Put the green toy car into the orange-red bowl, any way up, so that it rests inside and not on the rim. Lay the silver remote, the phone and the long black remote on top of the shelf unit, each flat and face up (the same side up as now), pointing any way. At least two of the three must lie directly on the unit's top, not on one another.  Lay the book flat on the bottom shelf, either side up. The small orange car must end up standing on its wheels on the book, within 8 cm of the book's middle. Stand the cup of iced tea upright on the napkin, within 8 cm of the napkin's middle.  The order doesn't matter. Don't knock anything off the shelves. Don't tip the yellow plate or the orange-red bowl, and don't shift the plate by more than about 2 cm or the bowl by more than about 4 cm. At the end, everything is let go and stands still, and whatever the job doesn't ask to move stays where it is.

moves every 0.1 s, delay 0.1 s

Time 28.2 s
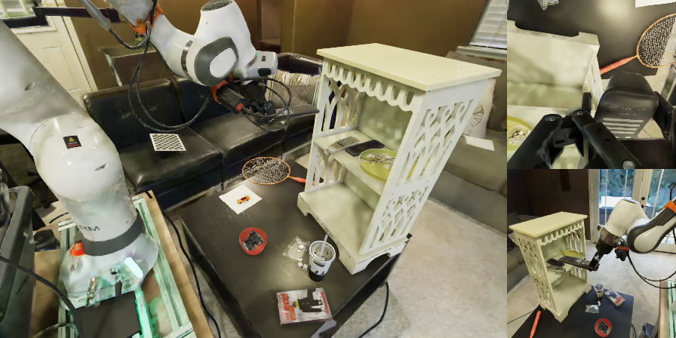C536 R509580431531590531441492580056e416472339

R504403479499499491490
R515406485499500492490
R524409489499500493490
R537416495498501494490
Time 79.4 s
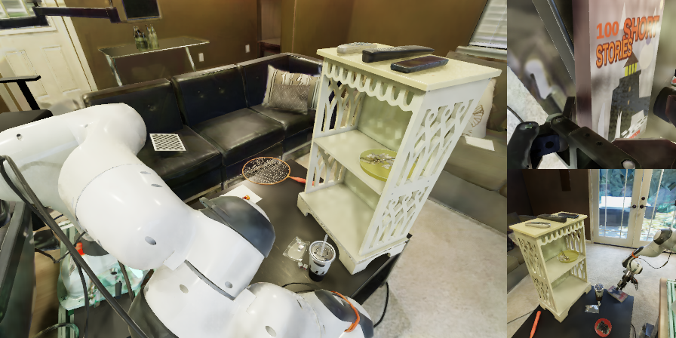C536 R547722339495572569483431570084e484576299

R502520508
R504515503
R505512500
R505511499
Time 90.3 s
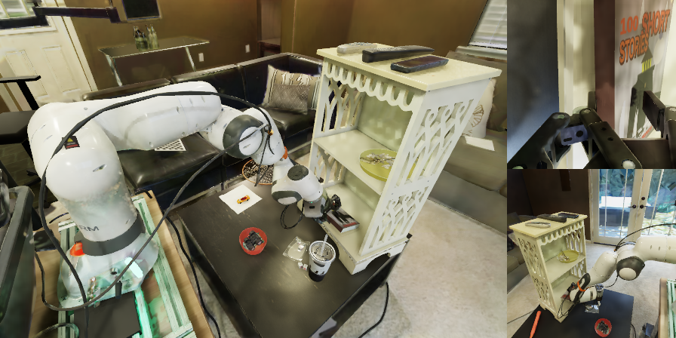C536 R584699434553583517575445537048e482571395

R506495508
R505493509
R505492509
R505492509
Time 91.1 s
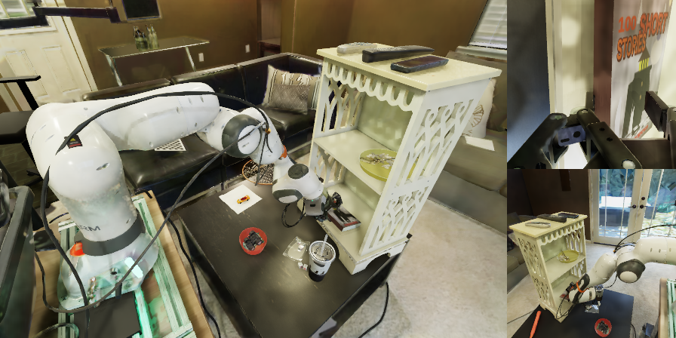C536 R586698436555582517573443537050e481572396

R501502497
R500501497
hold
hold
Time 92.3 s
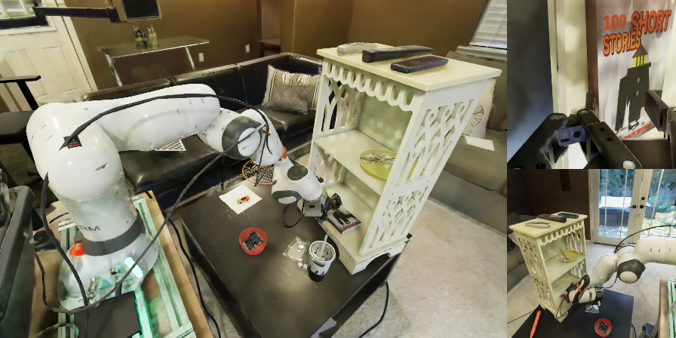C536 R585699435555582517574443535050e481573395

R471491490497495501500
R463485492496493501500
R445482505491484503500
R428480518487476504500
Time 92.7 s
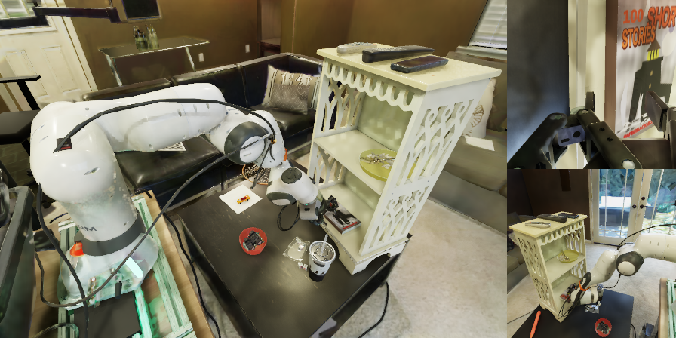C536 R579699432556581517572443538050e485568392

R417483532484468505500
R412485540482464505500
R414488544480463505509e462451546
R417491544479462505509e451458552
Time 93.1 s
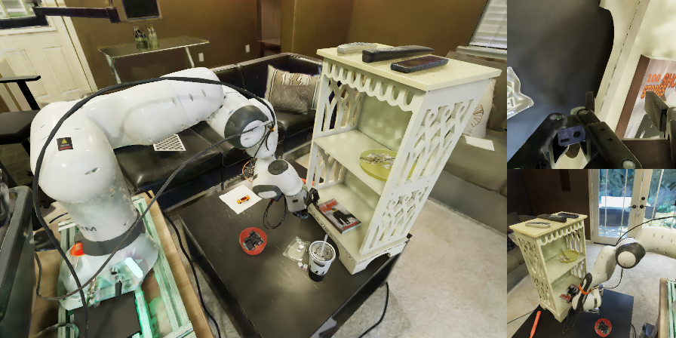C536 R558697445547586521559452565052e481558398

R420493543479461503507
R422493541479462502500
R422499535481462499500
R423503531483461496500
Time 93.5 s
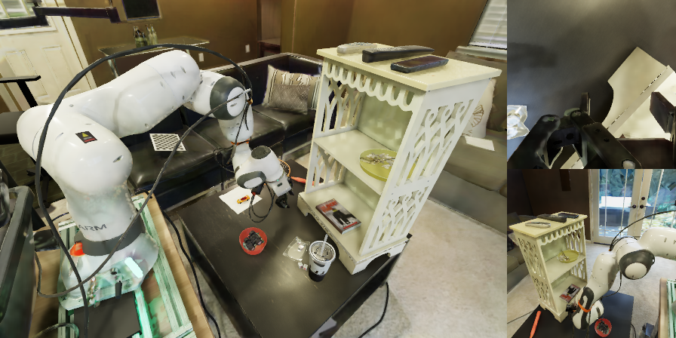C536 R538697460538590521535465587059e468553411

R423509528484460495500
R426513526484460494500
R430515527485460493500
R431519529485460492500
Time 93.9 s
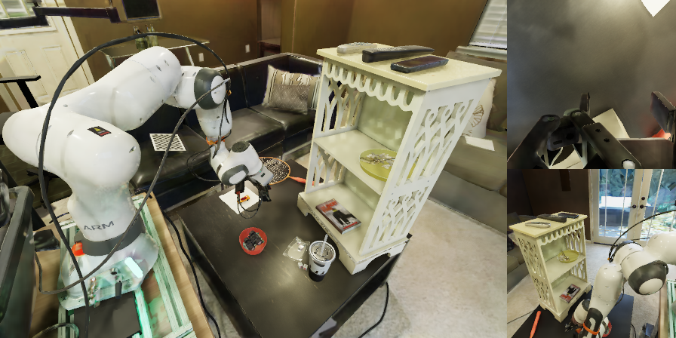C536 R515699472534591522499477597059e454552419

R432524530485460492500
R435528531485461492500
R445531530487465493500
R454534528489468494500
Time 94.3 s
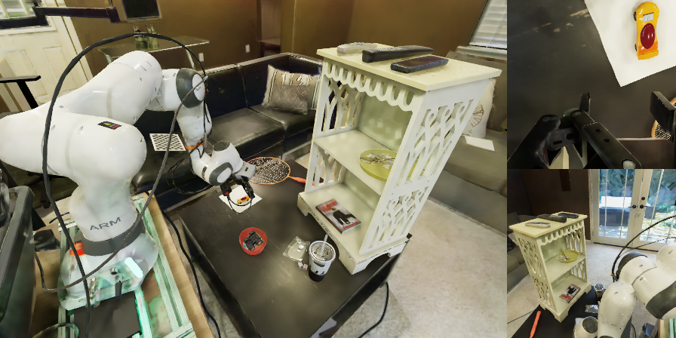C536 R493705482531592523463490592059e438556424

R472534521491476495500
R486534514493482496500
R498525507495488496500
R503517504497492497500
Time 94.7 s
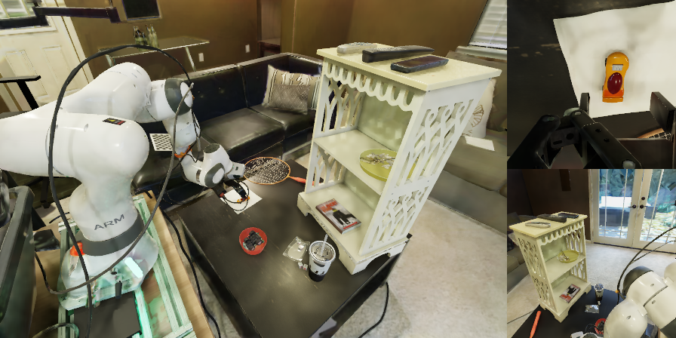C536 R482713489529593522444498583059e428564425

R504509502498494498500
R503505501498495498500
R501503500498495499500
R501503499498496499500
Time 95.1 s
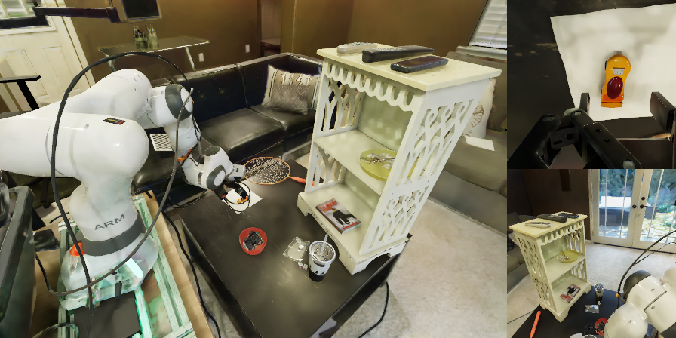C536 R483716490530593523442499581059e428568424

R500503498498497499500
R501503498
R500502498
hold
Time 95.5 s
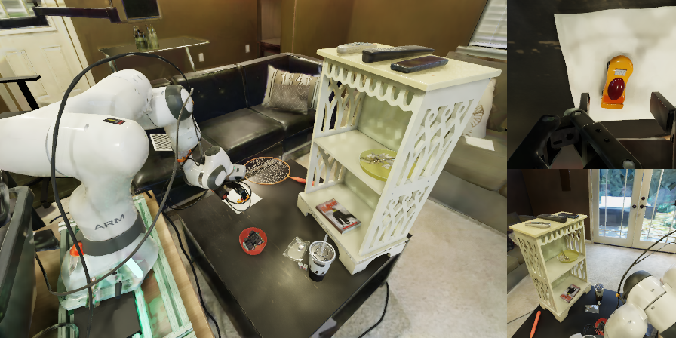C536 R483717489530593522439501580059e428569424

hold
hold
hold
hold
hold
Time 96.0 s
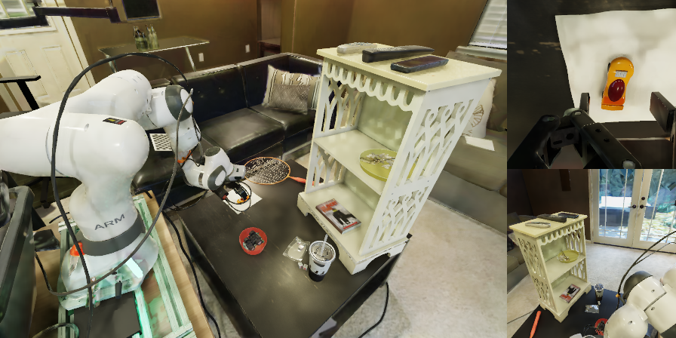C536 R483717489530593522439501579059e428570424

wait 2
R503506503
R505513506
R506519507
R506523508
R505521506
R504518506
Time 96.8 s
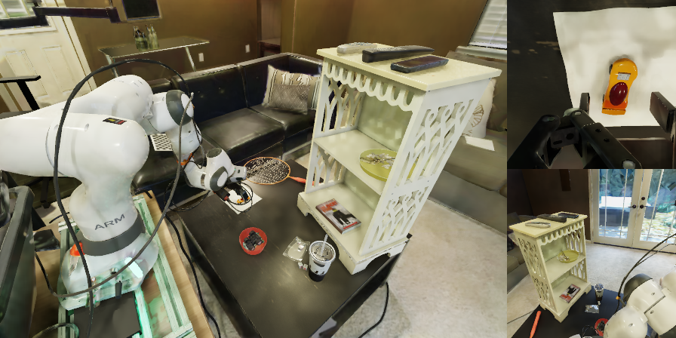C536 R484720490530593521439502579059e428573423

R502512505
R502507505
R501503504
R501502503
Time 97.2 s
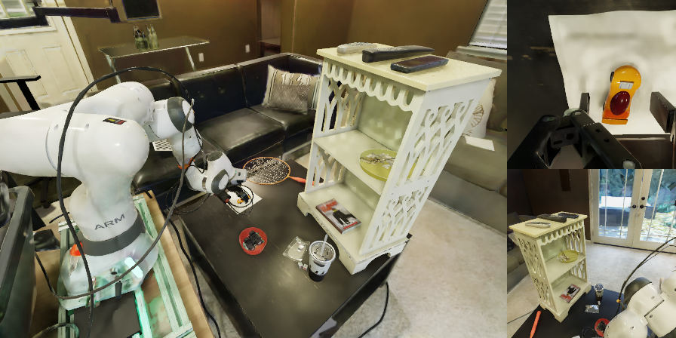C536 R484724491530593521438502579059e428578422

R501501502
R501501501
R502501501
R501502500
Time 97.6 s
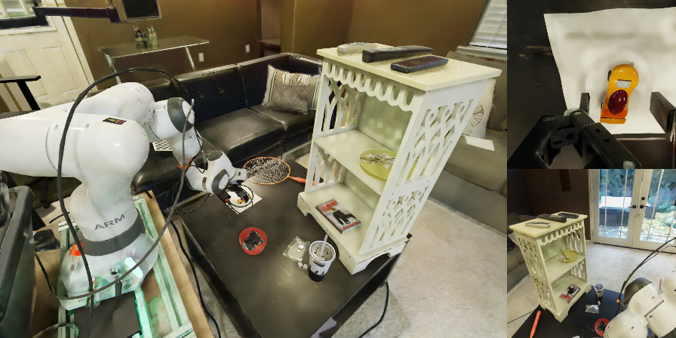C536 R484724492530593522439501579059e428578422

R501501500501500500460
R501501500500500500460
R501500500500500500460
R501499501501500500460e506498500
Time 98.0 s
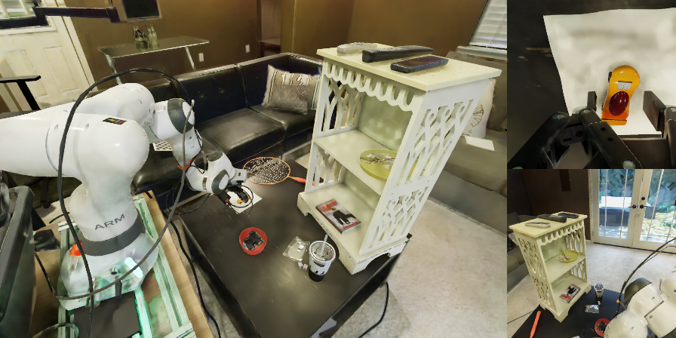C536 R485724492530593522439501579042e429579421

R501499500500500500463e506497500
R501499500500500500472
R500499499500500501474
R499499498500499501474
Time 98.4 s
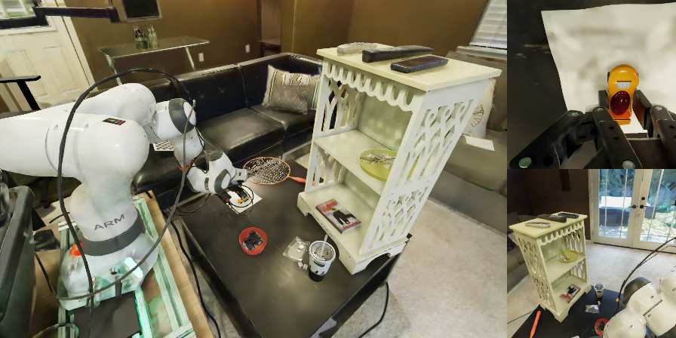C536 R485724492530593522439501580027e430579421

R498499498500499501474
R497499498
R497499498
R497499498
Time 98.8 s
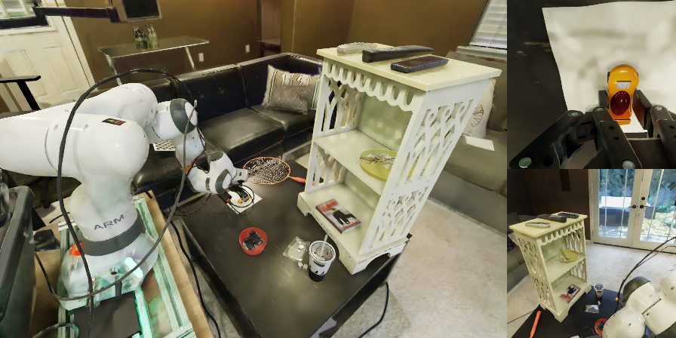C536 R486724492530593522439501579027e431579421

R497499498
R497499498
R498499498
hold
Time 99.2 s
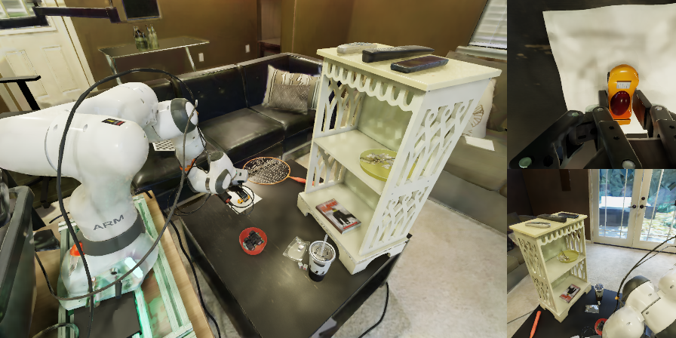C536 R485724492529593522439500579027e431578421

hold
hold
hold
hold
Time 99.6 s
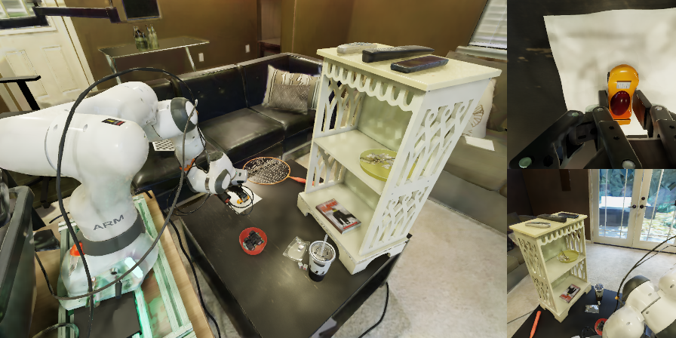C536 R485724492529593522439500579027e431576422

hold
R506483499
R511466496500501499490
R528447489
R542433481500503500490
R556429472499504501490
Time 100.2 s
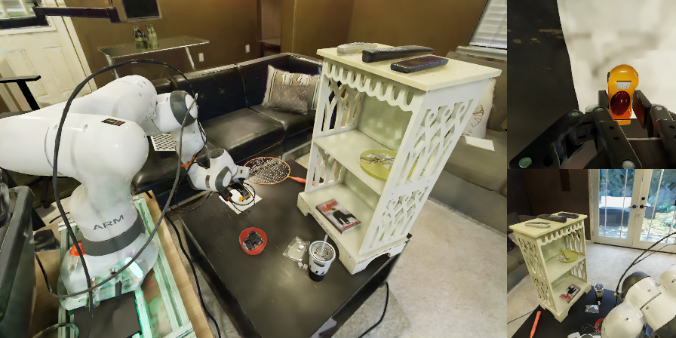C536 R491715490531592523440500580027e435568423

R565431464499504501490
R569439458499504501490
R569447455500505501490
R570461452501505500490
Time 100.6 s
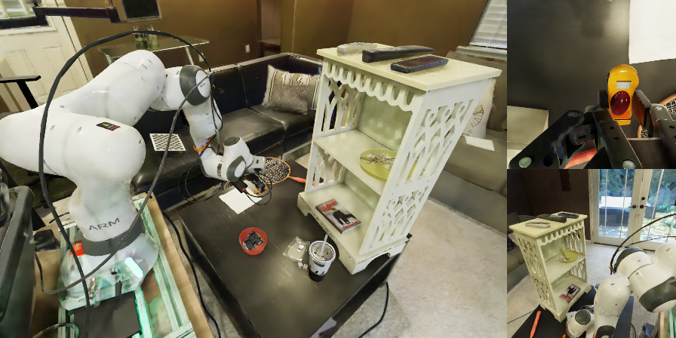C536 R510699482533592521444501583026e446553422

R572472452502505498490
R574485452502504497490
R577494453502504497490
R580499455502503498490
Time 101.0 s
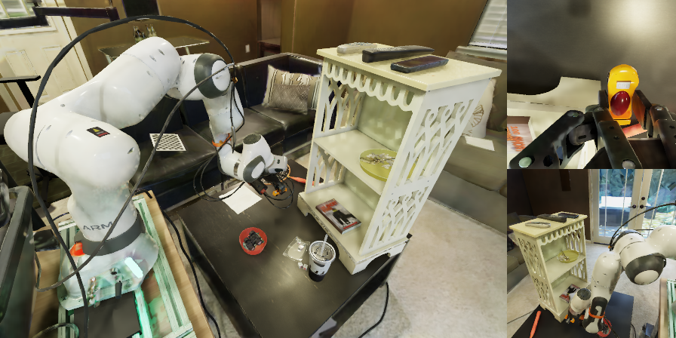C536 R535690464536591520449501586026e464545413

R584501459502503498490
R589502464503503498490
R592504466502503498490
R592510469501503499490
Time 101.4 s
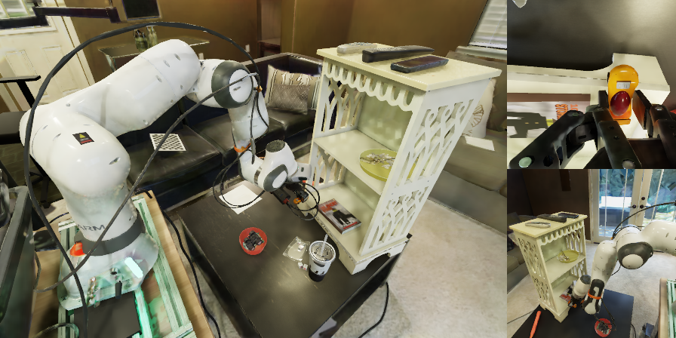C536 R555689452538590520452501588026e477546403

R591514472
R581518481501502500490
R571520489
R552521498
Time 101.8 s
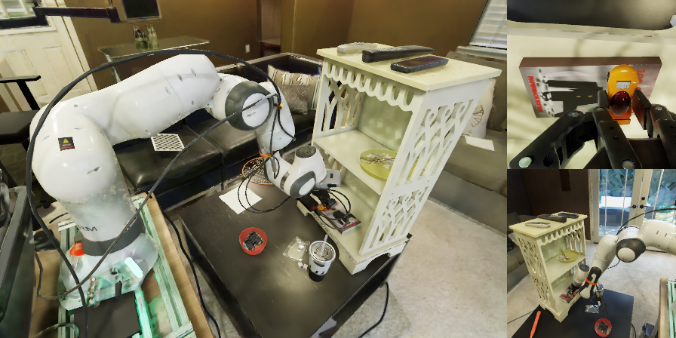C536 R579688441538591519455501589026e488552391

R537521506
R522522509
R513523510
R509521507
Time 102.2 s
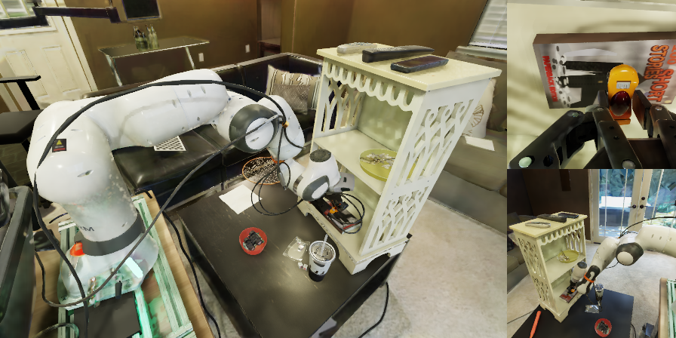C536 R589691440538590519456500590026e491561386

R507520504
R507517502
R506515502
R506513501
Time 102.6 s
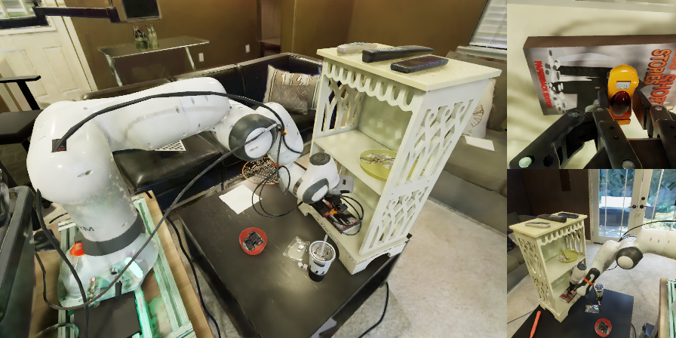C536 R590695441539590520455500589026e490566386

R506511501
R505510501
R505509500
R504509500
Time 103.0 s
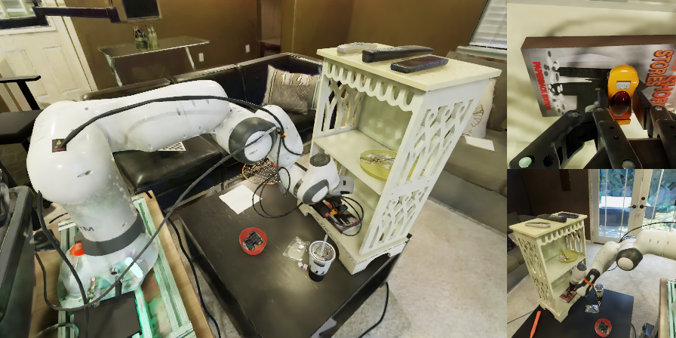C536 R590695441539590520455500589026e490568386

R504509500
R505506501
R506502503
R506498503
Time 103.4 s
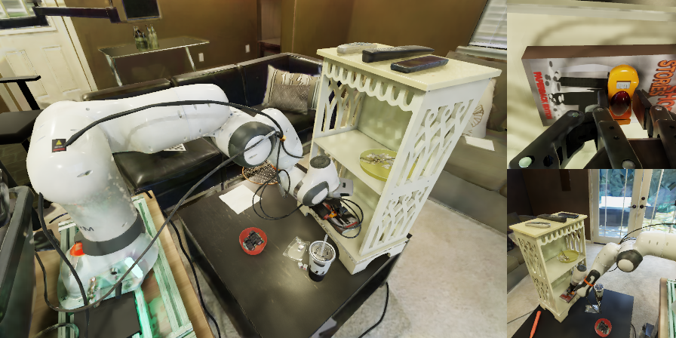C536 R590698441538591519455500589026e489570385

R504497502
R502498501
R501498500
hold
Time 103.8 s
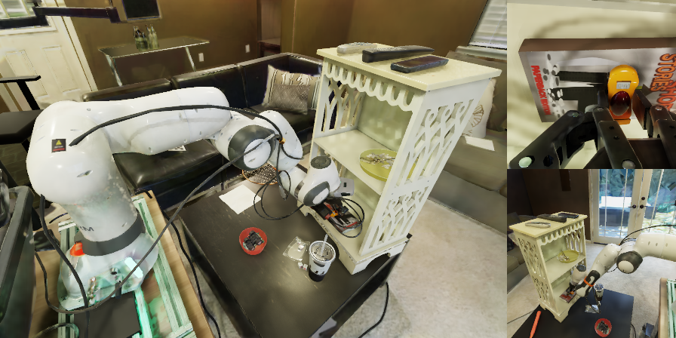C536 R591698441539590520455500589026e489572385

hold
hold
hold
R499499499499501500530
R499499499499501500530
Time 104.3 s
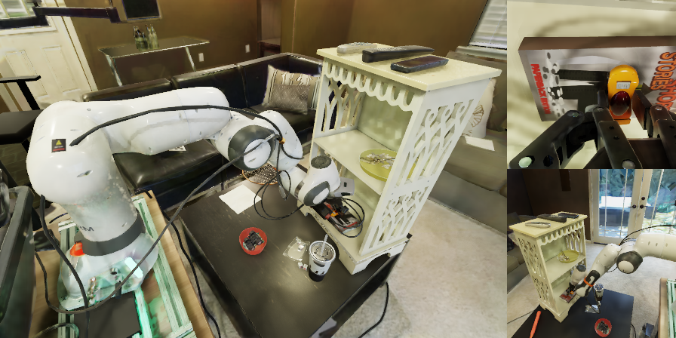C536 R591698441539590520455500589026e489572385

R499499500499500500530
R498499501499500500521
R491489498500503500513
R485480494501505501500
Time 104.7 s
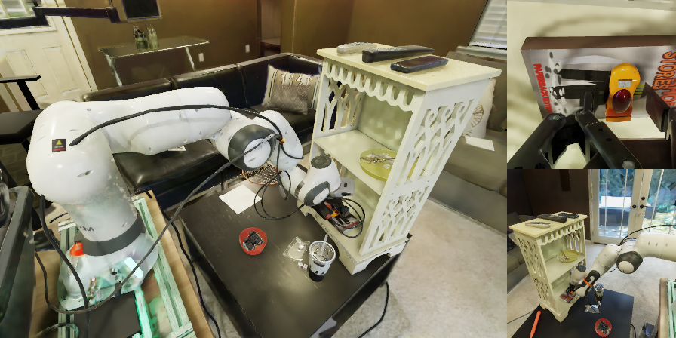C536 R591698441539590519455500589056e489570386

R468475484502516503500
R452473474504525504500
R439478465504534506500
R429484460505538507500
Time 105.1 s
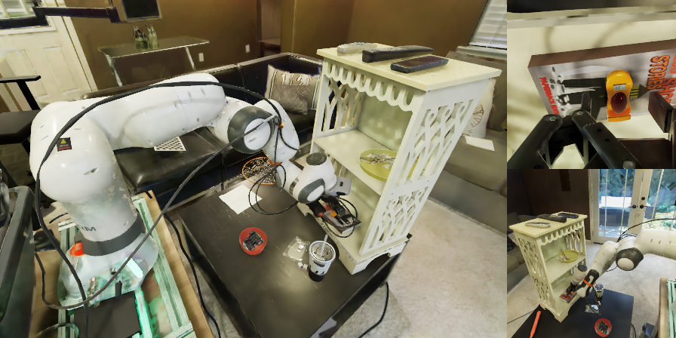C536 R586694438539590516469497595056e487562390

R427487456505540508500
R429488455505541509500
R436484455505541510527
R442479457505541511527
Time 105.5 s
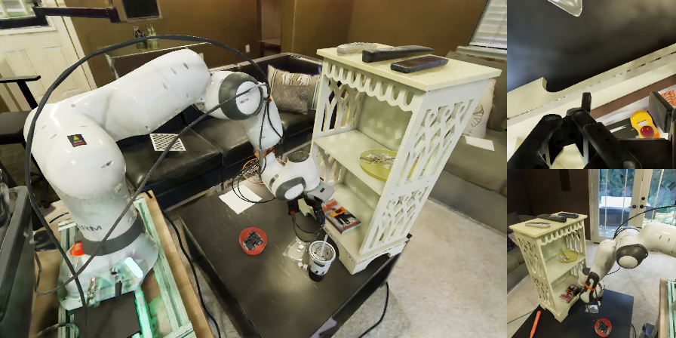C536 R568694427536593505508492599058e481549399

R451469458506540514525
R456461460506539518516
R467448460508536521508
R476438461510535524500
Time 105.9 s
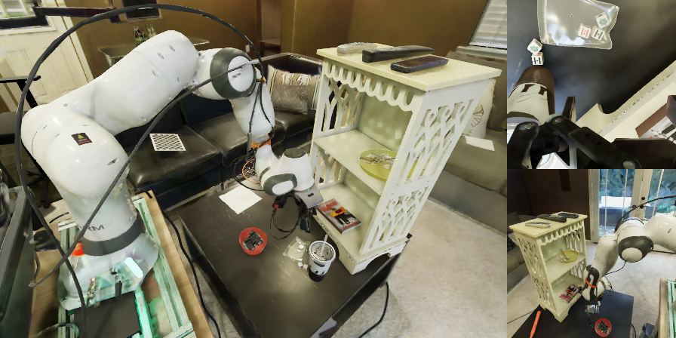C536 R555688414522598497550491586084e478535399

R488431458514533525500
R498427454517533525500
R508432448520532523500
R513439443521533520500
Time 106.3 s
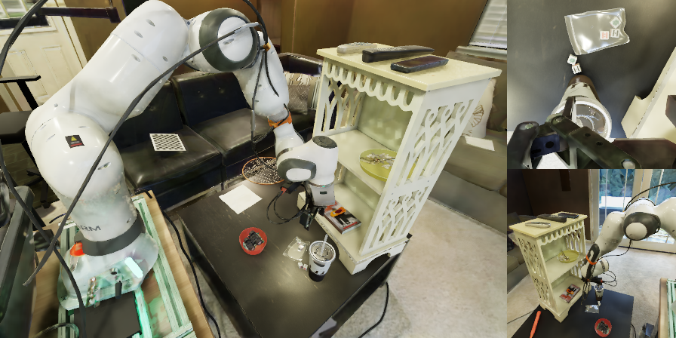C536 R555670401498600507577497564084e481518386

R513458445523532515500
R511474449525532510500
R505495458527531506500
R500509464527530503500
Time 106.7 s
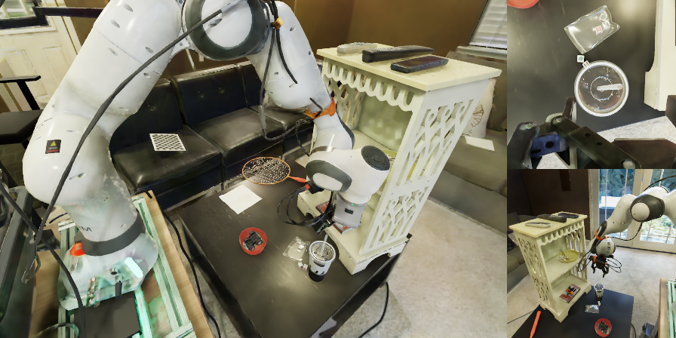C536 R561659384492595529593496537084e486511369

R494521472527529500500
R491528478526529498500
R487536484525527497500
R485541487524526496500e518533438
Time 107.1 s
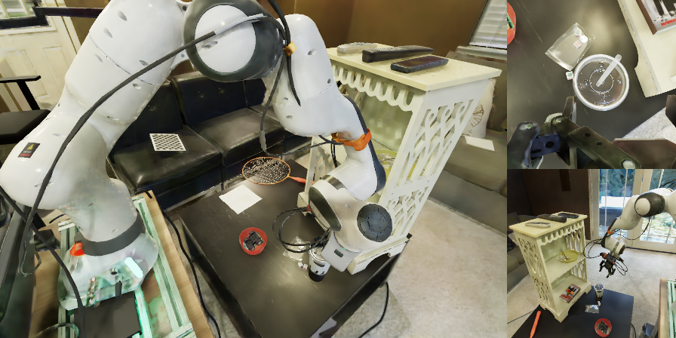C536 R560664374506584555599490504084e491513352

R483546491524527495500e518542436
R482549492525528495500
R481554494526529494500
R480558495527530493500
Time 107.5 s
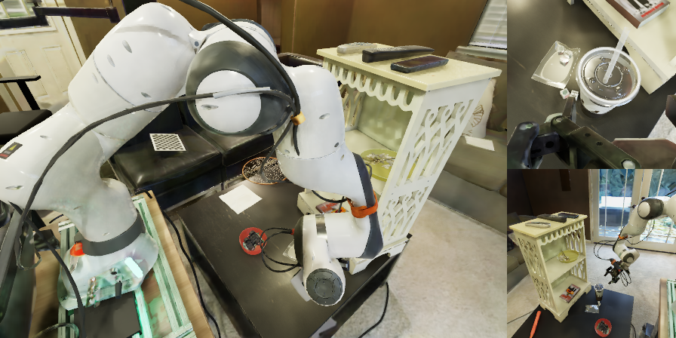C536 R554677371528568568596488473084e496524336

R481562498527530493500
R483564501526531492500
R489562505524529493500
R494559509521526494500
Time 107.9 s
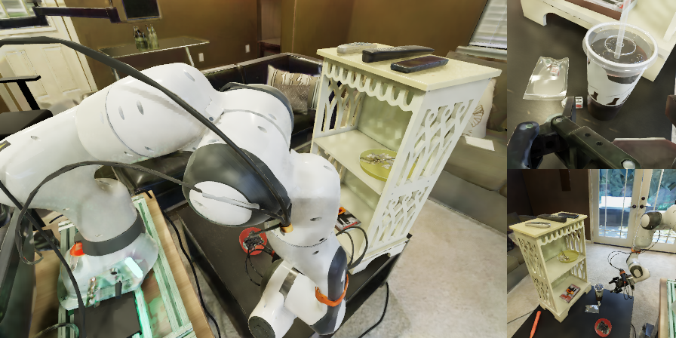C536 R546693369553547571582492444084e498544321

R503549513517520495500
R512539517513515496500
R514524514508509498500e493543500
R513513510505505499500e496524502
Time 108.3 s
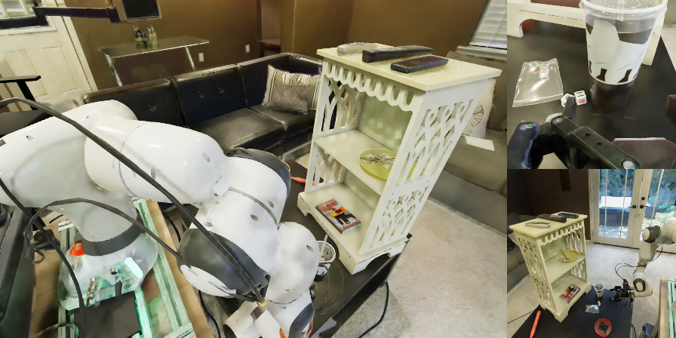C536 R545708372569533564569498427084e495566314

R509505505503503500500
R505501504503501500500
R502501505503501501500
R500501506503501501500
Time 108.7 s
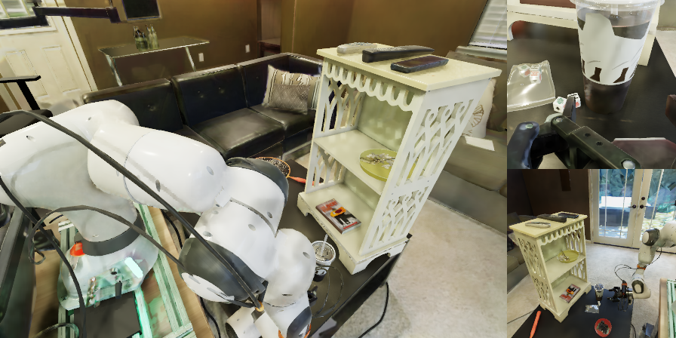C536 R547709372571531563567497426084e495570314

R499502506503501502500
R499502504503501502500
hold
hold
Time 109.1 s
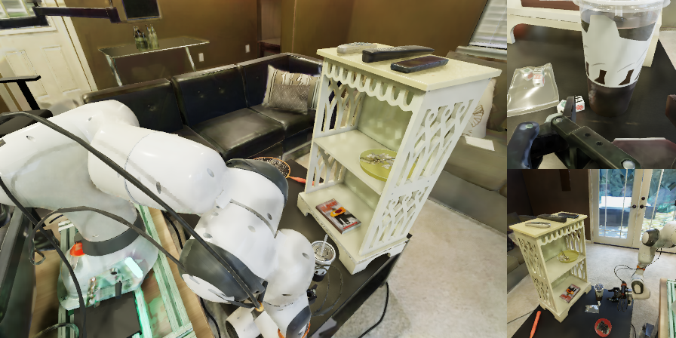C536 R547709374571531564567500426084e495571315

R500500498
R500499498
R500499498
hold
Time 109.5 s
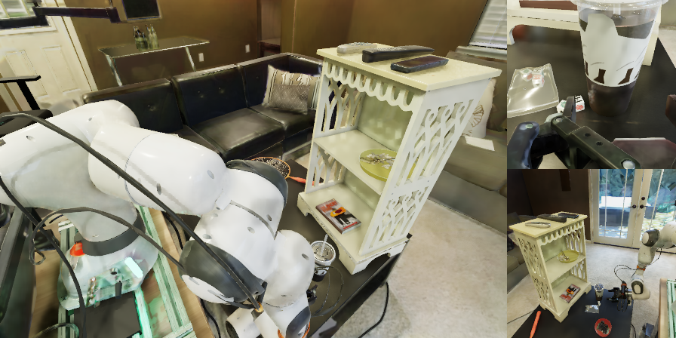C536 R547709374571531563566501425084e495571314

hold
hold
R498499501
R498500502
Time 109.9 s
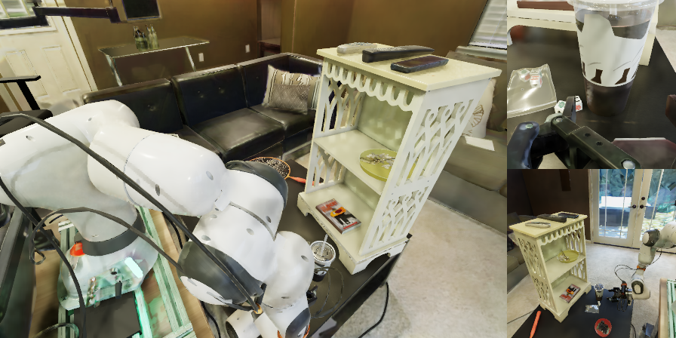C536 R547709373571530563566501425084e494571314

R498500501
R498500501
hold
hold
hold
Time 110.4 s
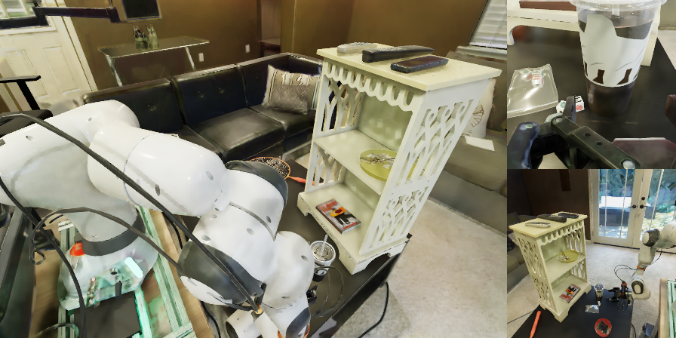C536 R547709374571530564567501425084e494571314

hold
R508500507
R516501514
R524502520
R529504524
R531507525e509508532
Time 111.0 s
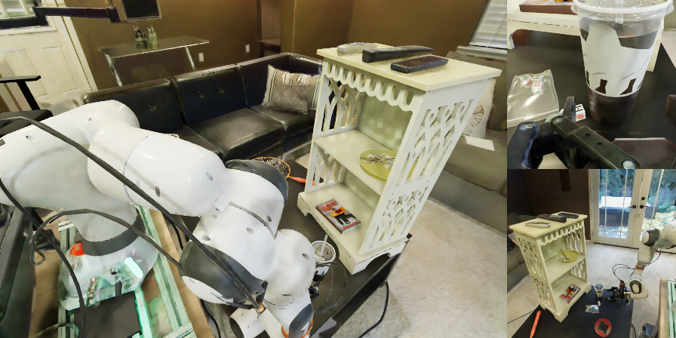C536 R550708377571530564567501426084e495571315

R531510527e510509537
R528511526
R526511525
R521510518
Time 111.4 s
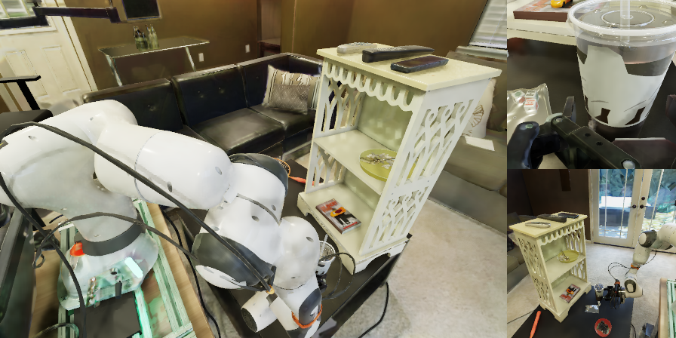C536 R558708384570530565568501426084e497572321

R516509511
R511509505e504505522
R507508502e504503521
R505507502
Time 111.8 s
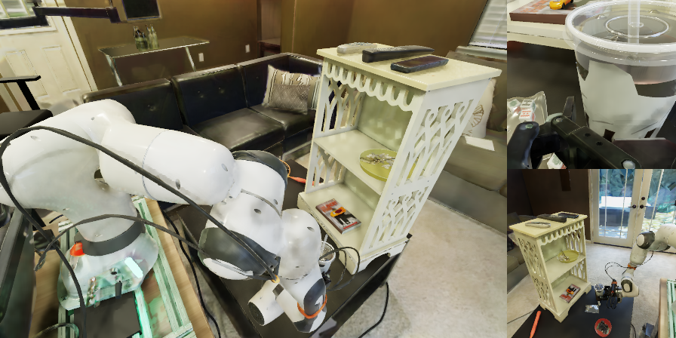C536 R562709388570530565568501426084e497573325

R504505503
R505503502
R505503501
R504502502
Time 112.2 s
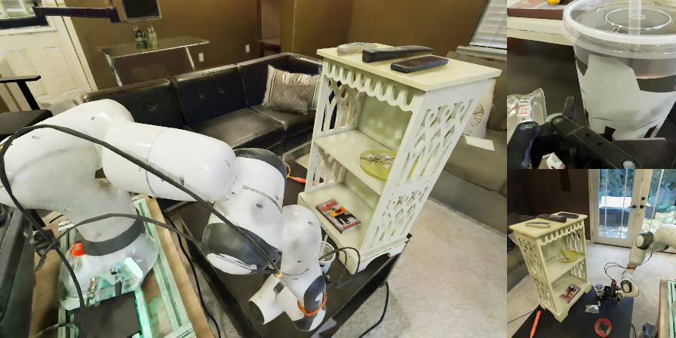C536 R562710388570531564567501426084e498573327

R502501502e503499517
R501500502500500499460e503499514
R500500501500499499460
R500499500500499500460
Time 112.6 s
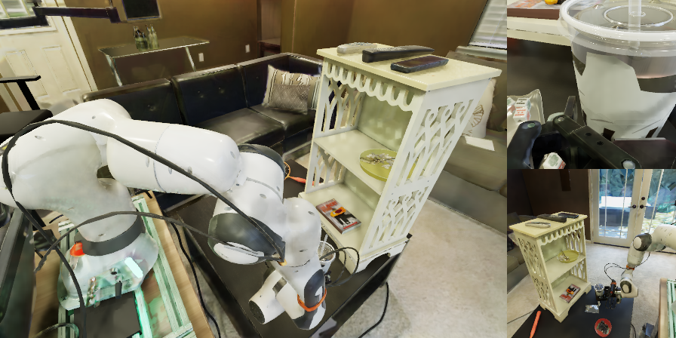C536 R563711388571531564567500426077e499574331

R500498498500500500460
R500498498500500500460
R500498498499500500460
R500498498499500500460
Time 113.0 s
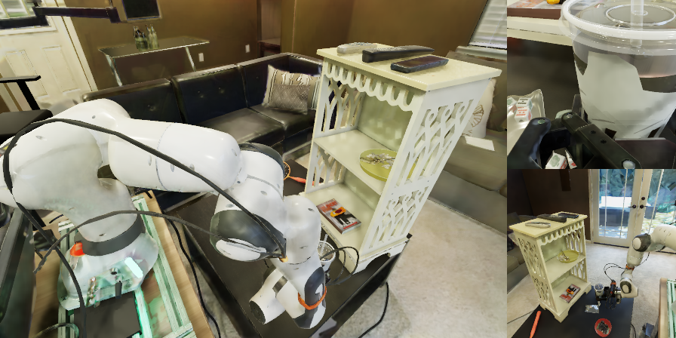C536 R563711389570531564567501426071e499574333

R500498498
R500498498
R500498498
R500498498
R500498498
R500498498
R500498499
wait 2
